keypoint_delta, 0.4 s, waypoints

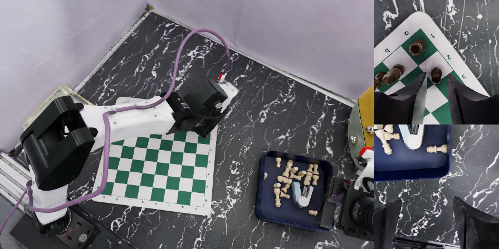R 321 611 45, 8 95 31, 97 0 -26, 69. L 50 731 321, 39 83 40, 71 1 -71, 27. Camera 768, -1 92 40, 100 1 0

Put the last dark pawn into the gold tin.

R500501499494498502503500500 L499503500501501495495501502
